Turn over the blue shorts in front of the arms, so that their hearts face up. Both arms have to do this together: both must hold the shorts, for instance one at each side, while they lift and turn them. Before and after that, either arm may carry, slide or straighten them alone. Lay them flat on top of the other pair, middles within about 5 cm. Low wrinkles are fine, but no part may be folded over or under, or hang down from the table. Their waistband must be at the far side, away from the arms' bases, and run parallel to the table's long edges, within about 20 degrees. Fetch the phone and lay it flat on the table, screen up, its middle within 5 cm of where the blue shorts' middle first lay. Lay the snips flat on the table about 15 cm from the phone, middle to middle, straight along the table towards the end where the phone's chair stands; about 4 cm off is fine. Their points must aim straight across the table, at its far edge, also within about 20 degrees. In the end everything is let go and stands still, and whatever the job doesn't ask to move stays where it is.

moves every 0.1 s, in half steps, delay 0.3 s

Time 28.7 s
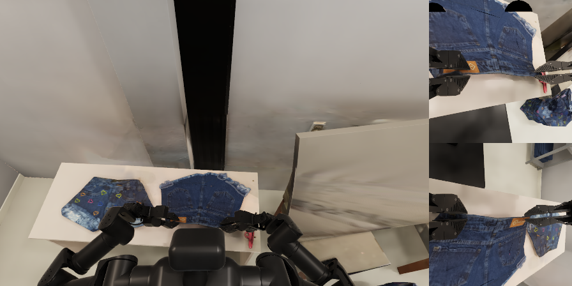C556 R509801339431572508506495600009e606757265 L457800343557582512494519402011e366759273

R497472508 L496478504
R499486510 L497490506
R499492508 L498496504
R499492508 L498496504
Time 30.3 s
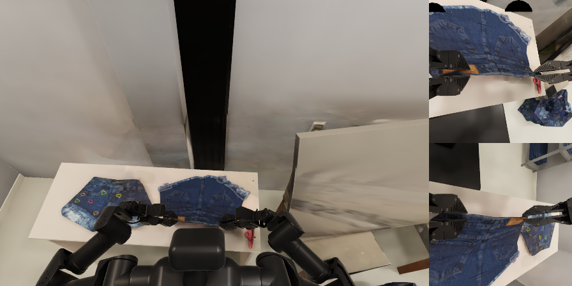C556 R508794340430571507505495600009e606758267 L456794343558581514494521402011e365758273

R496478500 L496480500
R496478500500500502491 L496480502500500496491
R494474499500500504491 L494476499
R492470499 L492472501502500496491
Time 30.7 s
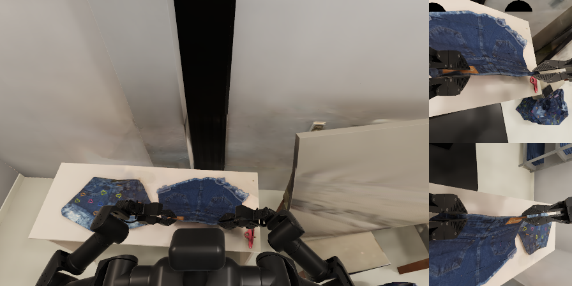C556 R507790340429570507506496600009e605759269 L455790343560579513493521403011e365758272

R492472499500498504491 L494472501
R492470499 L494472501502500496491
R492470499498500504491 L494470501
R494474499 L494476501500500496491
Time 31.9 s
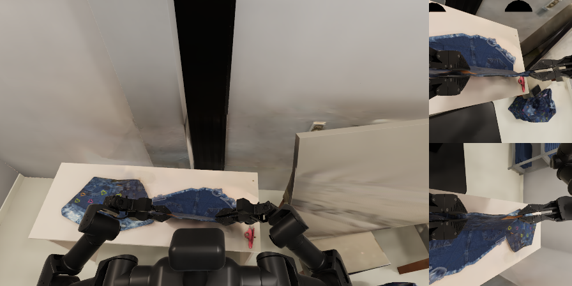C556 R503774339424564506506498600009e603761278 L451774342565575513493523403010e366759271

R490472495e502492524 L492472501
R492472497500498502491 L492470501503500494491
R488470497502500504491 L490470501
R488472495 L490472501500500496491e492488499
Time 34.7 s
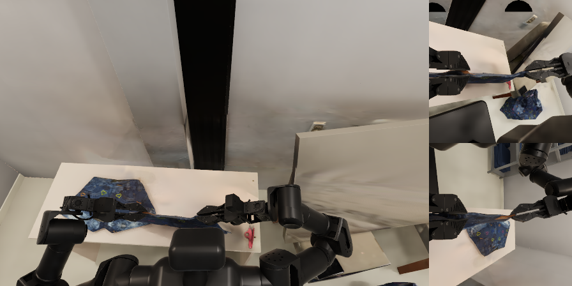C556 R484742330416554506507500600009e604741309 L432742333571568517494530405010e361751264

R484490478e503476510 L485488487e496488474
R484490476 L487488487e495482469
R482490472 L484490482
R482492474 L486490483
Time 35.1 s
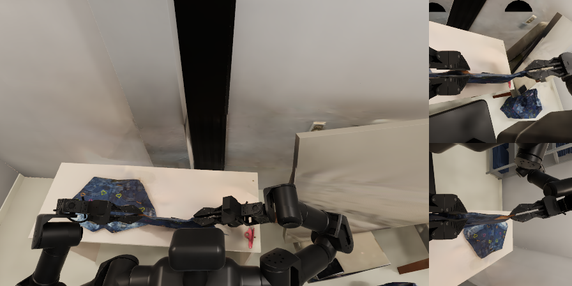C556 R482740328415553505506500600009e604739311 L430740330572568517494530405010e361751262

R484492474 L485490485
R482490472 L486488483e501488470
R484492474 L487490485e499482466
R484492472 L486492483
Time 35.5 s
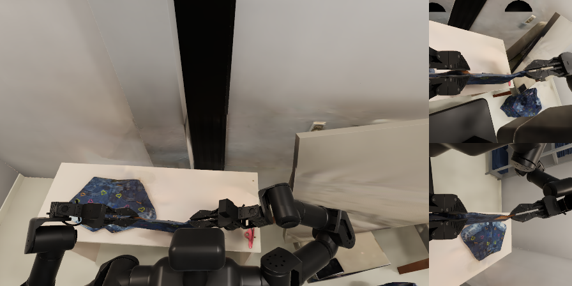C556 R479737324415553505506500600009e604733315 L426737327572568517493531405010e361749257

R483490470 L484490480
R484490474e480492526 L485490485
R491506489e485514513 L492504499e501484470
R496520502 L497518512e499478466
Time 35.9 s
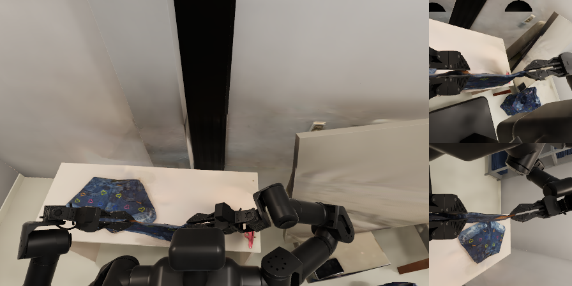C556 R476735320416553505506500600009e603730318 L424735323572568517493530405010e361747252

R498524500 L499524510
R499518506 L503518516
R501514514 L502514524494500499492
R501510512 L502510522494500499492e485464507
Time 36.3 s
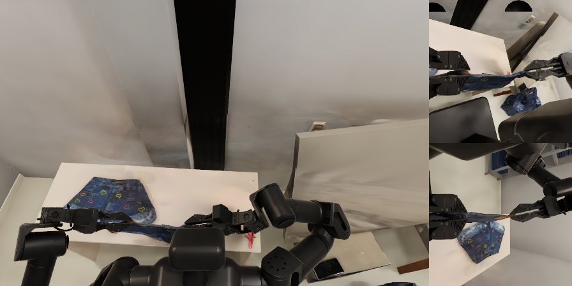C556 R474736320415553506506499600009e600732320 L422737323572568517494531405010e361745249

R501506514 L502506524494500499492e483462507
R501504516496498500491e485516509 L502504526492500499492
R499502516e485512511 L502502524494500499492
R498502518 L502504524492500499492
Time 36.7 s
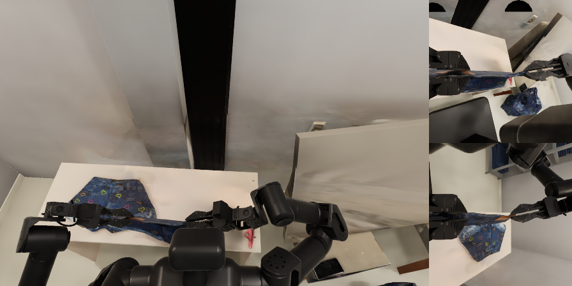C556 R475739324416553506506499600009e600735319 L423739327572568516494529405010e360742249

R500504520496498500491 L502504526492500499492
R500502518 L502504524492500499492
R500502518 L502502524494500499492
R500502520498500498491e502492502 L501502528492500499492
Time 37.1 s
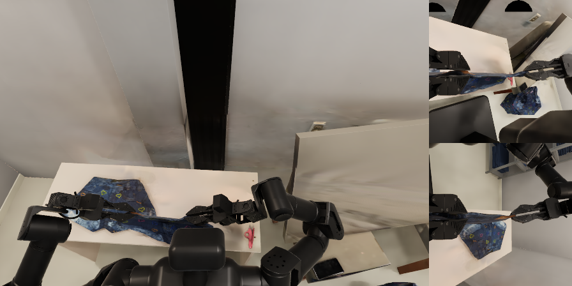C556 R475739330416554505506500600009e597738321 L423739332571569513493524403010e356735255

R500504518e506486501 L502504524492498499492
R500510518496498498491 L502510522492498499492
R500516518 L502516522492500501492
R501518516 L502520524492500503492
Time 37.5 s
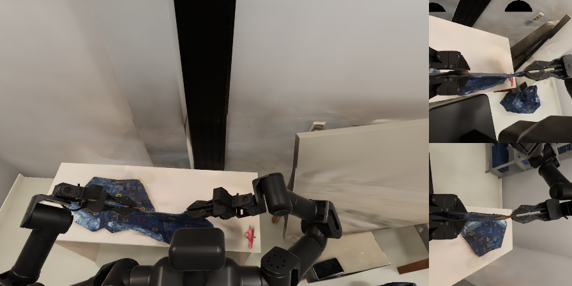C556 R475739335416554505506501600009e596738321 L423739338571570509493520402010e354730261

R501518514496498498491e507498495 L502520524491500505491
R499518516e508490497 L500520524491498505491
R499512508496500500491 L499512516496498504491
R499514506494500499491 L499516514496500504491
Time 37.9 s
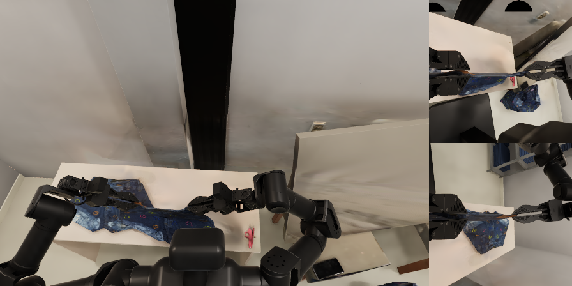C556 R476742340417555504506502600009e596739321 L424742343569572506493515401010e353726266

R499520510494498497491 L500522518491500505491
R499524514494498497491 L500526520491498507491
R499522512494498497491e504496496 L498524520491498507491
R499522512494498497491e506494497 L498524520491498507491
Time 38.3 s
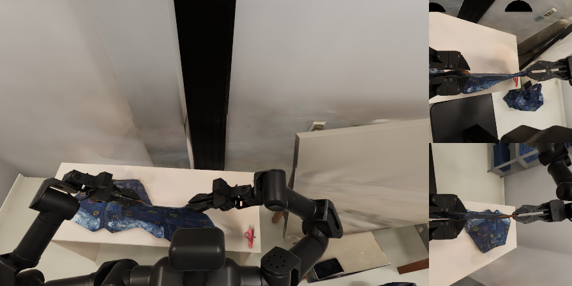C556 R476744344417556503507504600009e597738321 L424744346567574503493510401010e353722270

R501522514 L500524522491498507491
R501520510494498499491 L500522520491500505491
R499522510492498499491 L498524518491500505491
R499524512492498497491 L498526518491498507491
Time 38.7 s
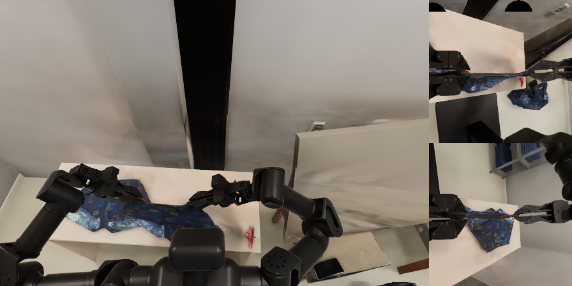C556 R476748347418558502506506600009e597738321 L424748350563578500493505400010e353719275

R499524512492498497491 L498526520491498507491
R499524512494498497491 L498526520491500507491
R499522512494498499491 L498528520491500507491
R499524512492498499491e500496500 L498528520493500509491
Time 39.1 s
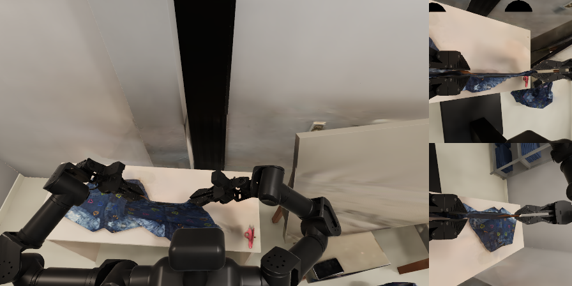C556 R476753352419559499506510599009e596739321 L424752354559581495493499400010e354714282

R499522510492500497491 L496524518493500507491
R501520510494500497491 L497524516493498507491
R501522512494498499491 L496526518493498507491
R501526512492498499491 L496528520493500507491
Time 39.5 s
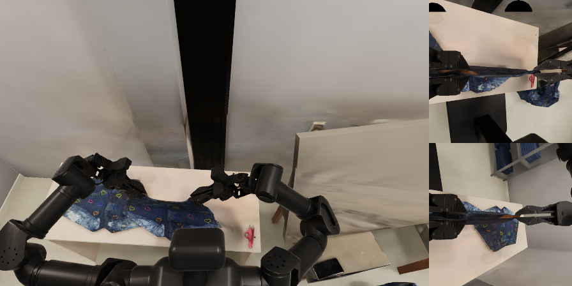C556 R476756355420559497506513599009e595740322 L425756358555583491492494400010e355711288

R499526512492498497491 L496528520493500509491
R499526512492498497491 L496528520493500509491
R501524512494498499491 L496528520493500509491
R501522510494498499491 L494526518493500507491
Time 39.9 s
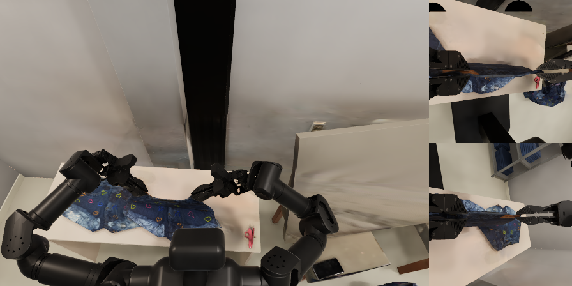C556 R477761359420560495506517598009e595740322 L425761362550586486492489401010e358707295

R501524510492500499491 L496526518493500507491
R499524512492500497491 L494528518493500509491
R501526512492498497491 L494528518493500509491
R501524512494498499491 L494528518493500509491
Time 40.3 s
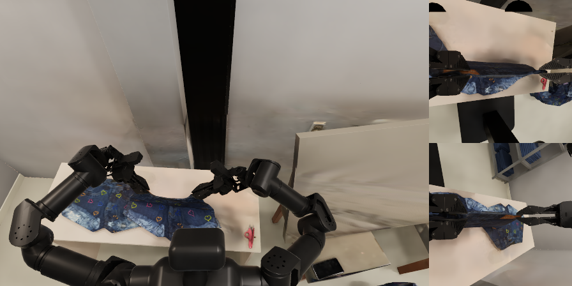C556 R477765363421560492506520598009e593741323 L425765365545588482492484402010e361705302

R501524514494500499491 L494530520495500510491
R501526512492498499491 L494530520495500510491
R501524510492498499491 L495526516495500508491
R499522510494500499491 L492526517495500508491
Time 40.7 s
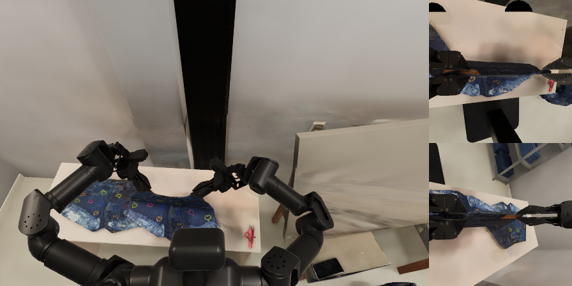C556 R477769367421561490506524597009e592741324 L425769369539590478492479402010e365703309

R499522512494498499491 L492528517495500508491
R501524512492498499491 L494530518495500510491
R501524512492500499491 L494530520495500510491
R501524512494498499491 L492528519495500510491
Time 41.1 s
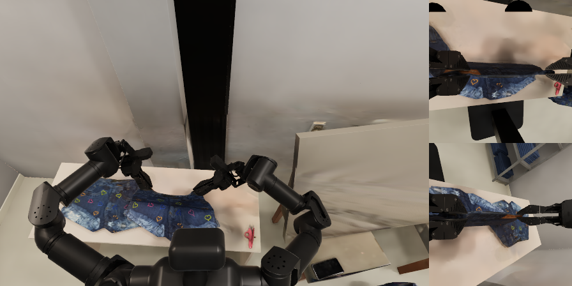C556 R477773370421561488506527596009e590742325 L426773372534591475493477403010e368703314

R499524512494498499491 L492528517495500510491
R499522510492500499491 L493526515495500508491
R499522510492500499491 L493528515495502508491
R499524514494498499491 L492530517497502508491
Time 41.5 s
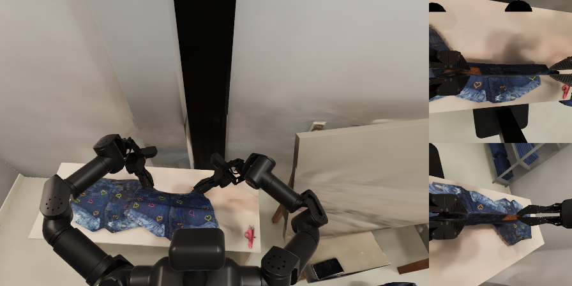C556 R478778374422560485506531595009e588743327 L426778377528592472493473404010e374703320

R501524514494498499491 L494530518497502508491
R501524514492500499491 L495530516495500508491e530500525
R501524514492500499491 L495530516495500510491e532498525
R499524514494500499491 L493528515497502510491
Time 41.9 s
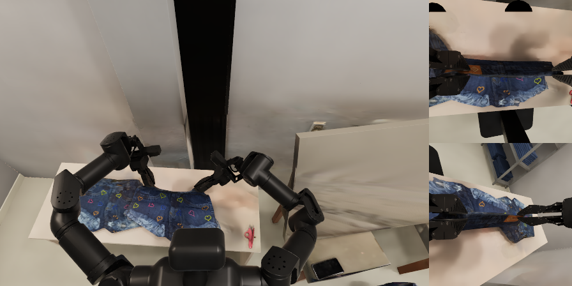C556 R478782378422560482506535593009e585743328 L426782381523593470493471405010e379703326

R499522510494500499491 L493524513497502508491
R499522512494498501491 L493526513497502506491
R501522514494500501491 L492526517497502506491
R499522514492500499491 L492528517497502508491
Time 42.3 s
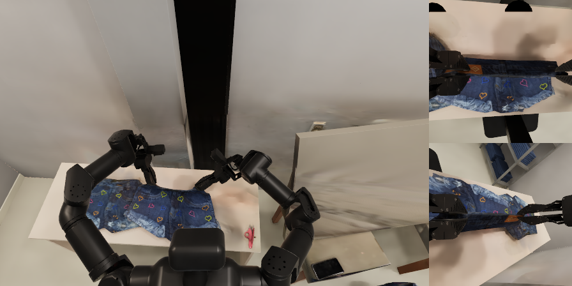C556 R478786381422559481507539592009e583744330 L426786384518593468494469405010e385704330

R501522516492500499491 L492528517499502508491
R501522516492500501491 L492528517499500508491
R501524514492500501491 L492528517499500508491
R499522512494500499491 L491526515499502508491
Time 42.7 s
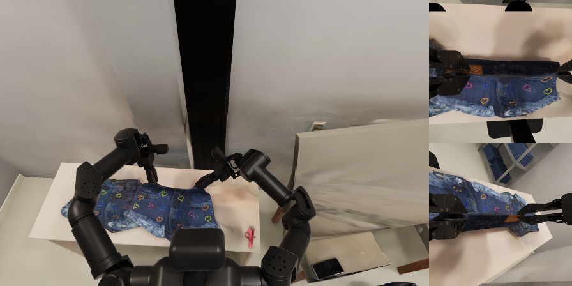C556 R479791385422558478507543590009e579744332 L426790388513593467493467406010e391707335

R499520514494500499491 L490524517501502508491
R501518516494500501491 L492524519501500506491e529506513
R500520518494502501491 L492524521503500506491e531506513
R498518520494502501491 L488522523503502508492
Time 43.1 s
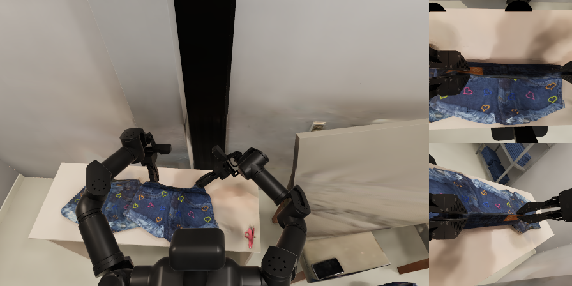C556 R479795389421557476507547588009e575744334 L426795392508594467493467406010e397709338

R498516520494500499491 L490522523503502508492
R500518520494502499491 L490526521503500508492
R501516516e471506507 L490522517503500506491
R501518516 L490522519505500507491
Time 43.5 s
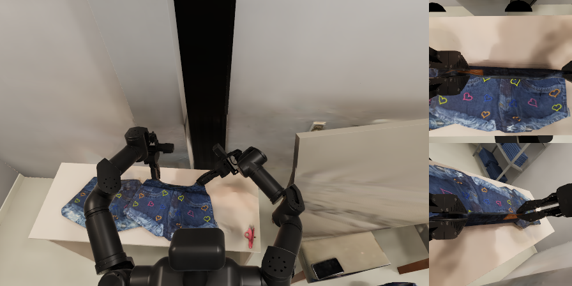C556 R479799394421555475508551586009e570745336 L427798397504595469493469405010e403711341

R498520518500502500491 L490524521509500507491
R500520518502502498491 L490526521509500507492
R501520516 L490528519507500507492
R501522514502500500491 L490528519507500507492
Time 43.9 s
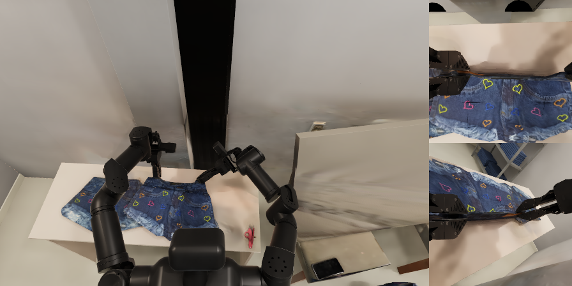C556 R479801398420555475509552585009e565745338 L427801401501596471494472404010e407714342

R499522512502502498491 L488528517507500507491
R499522508 L489526513508500505491
R500518502 L487522507504500504491
R498516500502498498491 L485520507504498504491
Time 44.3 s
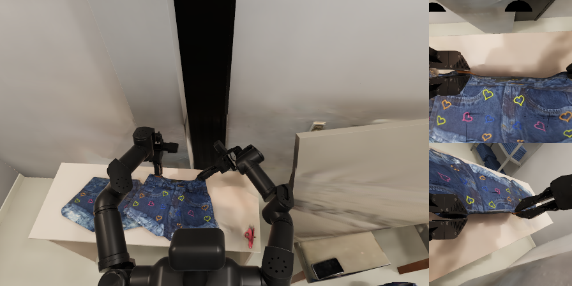C556 R480804403420556478511550586009e561744339 L428804406498598478493478403010e410716343

R498516502506498499491 L485522509506498505491
R500516502506498499491 L485522509506498505491
R500516502506498499491 L485520509506498503491
R500516502506500499491 L485520509506498503491
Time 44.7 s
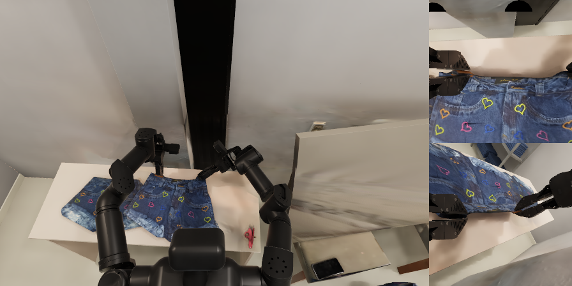C556 R480807406421557480513548587009e558744340 L428807408496598482493482402011e411717343

R500516500504500498491 L485518509506498503491
R500514498502498498491 L485516507504498504491
R500512500502498498491 L485516507504498504490
R498510498502498498491 L485514509504498502490
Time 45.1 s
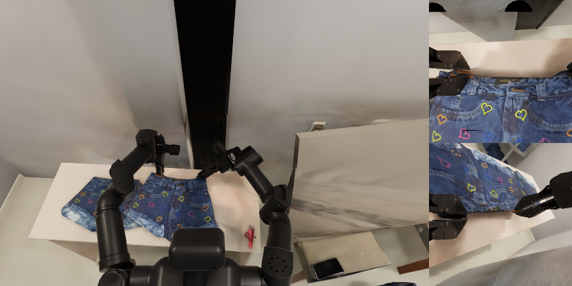C556 R480809408421559483513542590009e558745339 L428809410496599486492486401011e411718343

R498510498504500498491 L485514509504498502490
R498510498 L485512509506498503490
R500510496 L485510507506498503490
R500508496500498500491 L486508505
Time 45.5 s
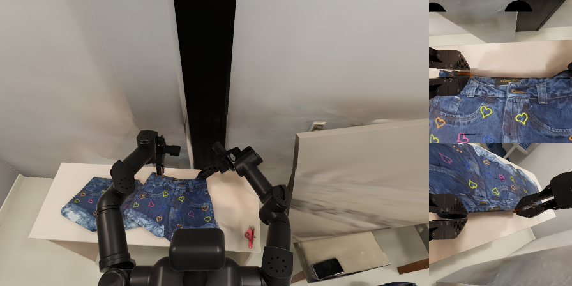C556 R480811409422561485513540591009e557746339 L428811411495599488492488401011e412718343

R498506496 L485508507
R498508496502498498491 L485508507
R498508496 L485508507
R500508496504498500491 L485508507504498502490
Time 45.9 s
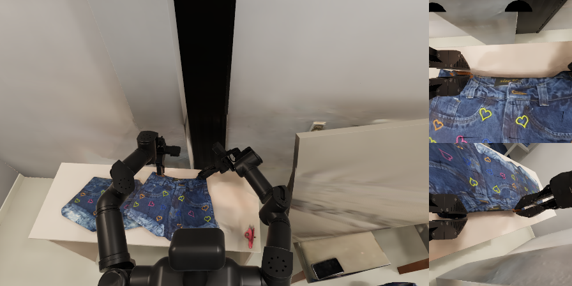C556 R480812410422561487514538592009e558746339 L428812412495599490492490401012e411719343

R500510496 L485510507506498503490e488508497
R501510494502498498491 L486508505
R501510494502498498491 L486510505
R501510494502498498491 L485510507
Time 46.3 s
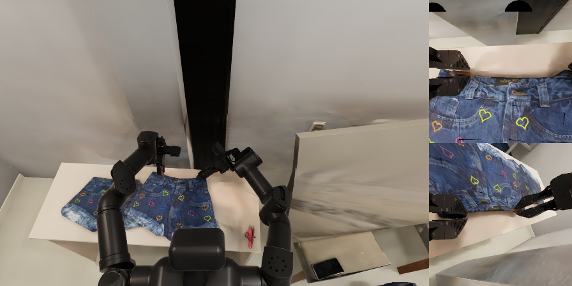C556 R480813410423562488514535593009e558747339 L428813413495599491492490401012e412719343

R500510496502498498491 L487510507
R500510496504498498491 L487510507504498502490
R501510494 L488508505
R501508492 L486506503
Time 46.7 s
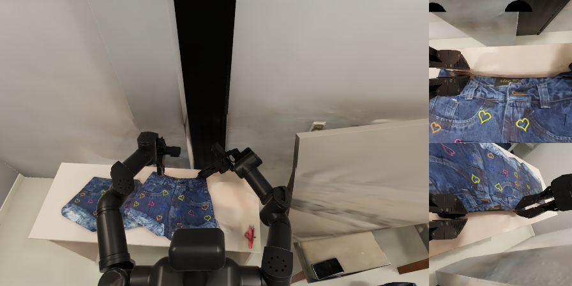C556 R480813411423563490514532594009e558747338 L428814413495600492492491401012e411720343

R501506492 L486504503
R499506492 L486504503
R499506492 L486504503
R501506490 L488504503
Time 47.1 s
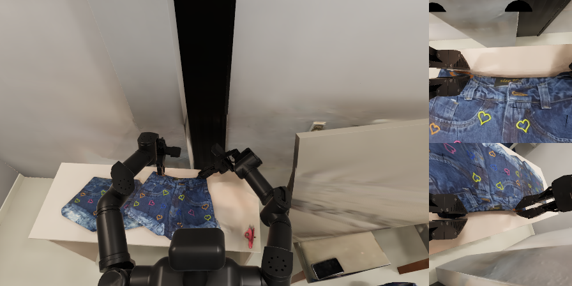C556 R480814411424564491514530594009e559747338 L428814414495600493492493401012e411721343

R501504492 L488504503
R501504492 L488502503
R501504492 L488502503
R501504494 L488502503
R501504494 L488502503
R501504494 L488502503
R500504496 L488502503
R500504496 L488502503
R498502496 L488502503
R498502496 L488502503
R500502496 L488502503
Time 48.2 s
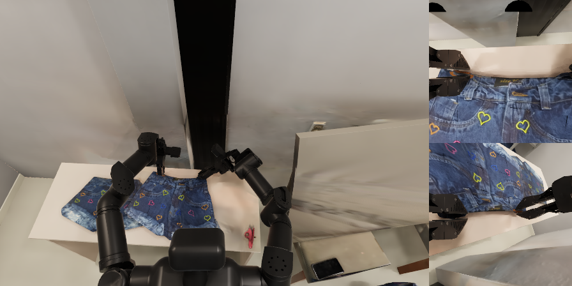C556 R480814411423564491514530594009e559748338 L428815414495600493492493401012e411721343

L488502503
L488500503
L488500503
L488500503
L488500505
L489500505
R500500500498500500526 L489500505
R500500500498500500526 L490500503
R500498502500502500521 L492500503
R495494506502502500508 L510498497
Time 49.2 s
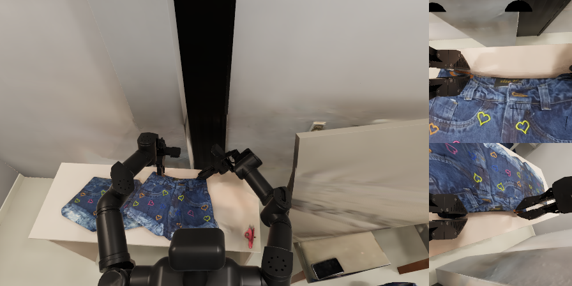C556 R480815410424564490513531594011e559748338 L428815414495600493492493401013e411721343

R499496506 L512498497498502498491
R500496504 L508500497500500498491
R498496504 L504500498500500498491
R498496504
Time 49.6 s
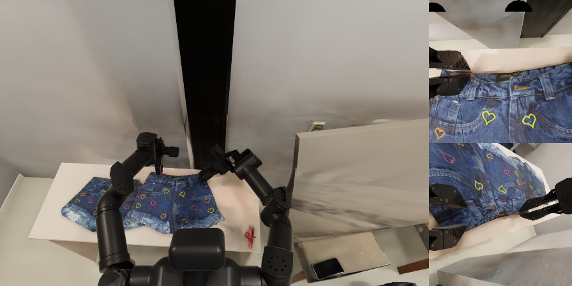C556 R480815410424564490514532594033e559748338 L425815414493600494494493400010e410721343

R506488499504500500507 L494490499
R513480493506500501507 L486482499502500500491
R519480490504500500505 L480476500
R517486489 L480480502
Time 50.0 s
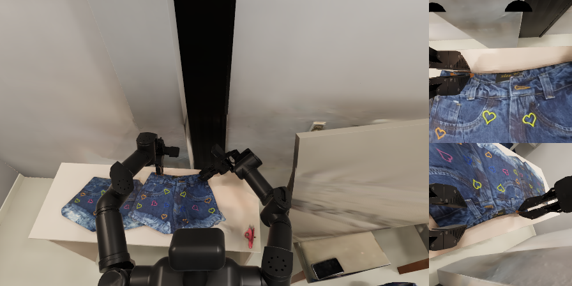C556 R480815410424564490514532594033e559748338 L426815414494600494494493400010e410721343

R515484489504500498514 L476484502504500504492
R517482489506500499514 L472484499
R519480488504500500510 L470484499504502502492
R519482488504500498500 L470484501
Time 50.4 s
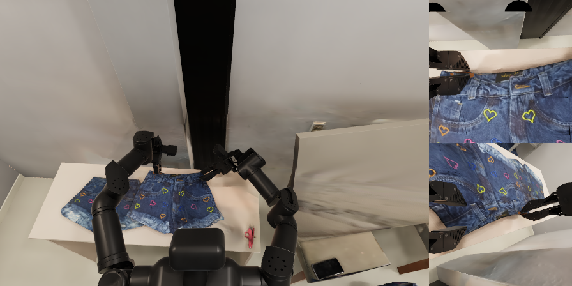C556 R483810409424564492514528595041e567748336 L423811414494600495494494400010e407717342

R519482488 L472486501504500502491
R517480488504500500500 L472486501
R519482488506502499500 L470484499504500502491
R515490489 L478488500
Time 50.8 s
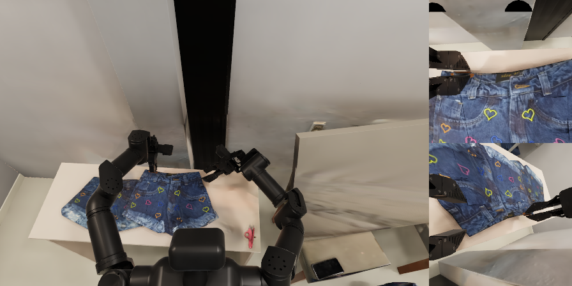C556 R486806407424565495514524596052e573747333 L418808414493600497493497400010e402714341

R513490487502500500511 L476494500502502502491
R518492484502502500511 L472498499504502502491
R522492482502504498508 L464498501
R520490480502502498500 L466496501504502502491
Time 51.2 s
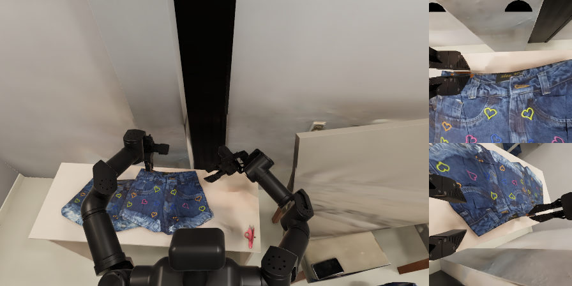C556 R489802405425566497515521597053e579746331 L414805415492600499493499400010e399712339

R518488478504502498500 L466496501
R520490480 L466496501504502502491
R520490478502502500500 L468496501
R515494485 L474498500504500502491
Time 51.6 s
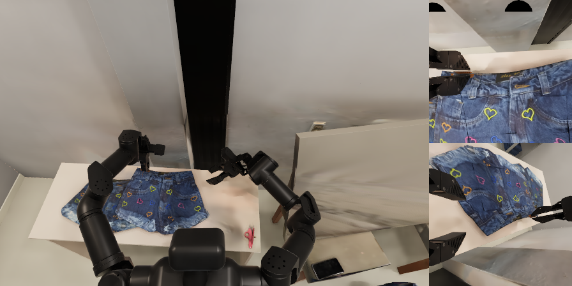C556 R492799402425566500516518597062e585746327 L408804415491600502492501400010e396711338

R516498483502502498508 L474498502
R516498477502504498508 L470498501504502502491
R520496474502504498506 L464500501
R520498476502504498500 L466500499504502502491
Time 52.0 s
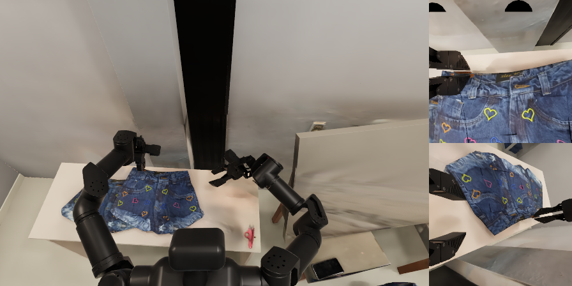C556 R495797399425566502518517597062e590745324 L403804415491599504491503400010e393711336

R520498476e523506472 L468500501504502504491
R520498474500504500500e523506472 L466500501504500502491
R518498474500506500500 L468500501504500502491
R516500481 L470498499
